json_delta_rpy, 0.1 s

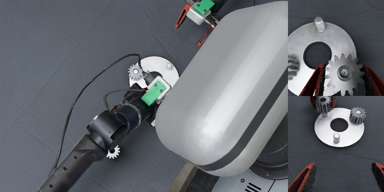R 269 -225 88, 8 79 -61, 99 -11 0, 63. L 247 -47 49, -12 -66 -74, -98 19 -1, 42. Camera 170 125 958, 11 -16 -98, -82 -57 0

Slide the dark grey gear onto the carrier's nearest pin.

{"right": {"grip": 0.76}, "left": {"position": {"x": 0.1, "y": 0.4, "z": -2.1}, "rotation": {"roll": 0.0, "pitch": 0.0, "yaw": -1.2}, "grip": 0.00}}
